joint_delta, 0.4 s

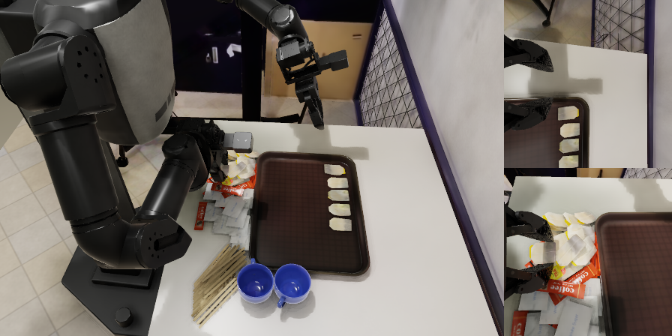R joints -25 -34 82 -123 -105 3 -69, 194 66 39, 17 35 -92, 0 -94 -35, 39. L joints -50 57 -64 -108 120 33 65, 474 224 123, 42 2 -91, 3 -100 0, 47. Camera 360 -681 886, -7 67 -74, 99 11 0

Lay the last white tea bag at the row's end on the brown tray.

R486475483456471506475492
